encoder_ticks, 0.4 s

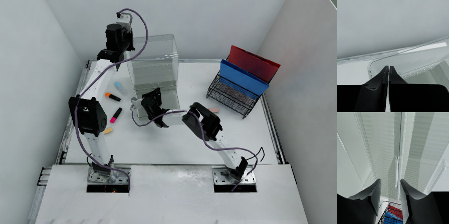R joints 52 136 85 30 45 -75, 438 81 99, 96 14 -26, 26 4 97, 29. L joints -6 111 109 -13 0 0, 579 201 339, 95 -17 -26, -18 -98 0, 0. Camera -166 17 965, 48 0 -88, 0 -100 0
2640,3591,3014,2392,2564,1199,29,1985,3305,3286,1903,2050,2051,0

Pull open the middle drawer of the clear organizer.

2639,3589,3015,2398,2563,1199,29,1984,3311,3282,1889,2049,2053,0
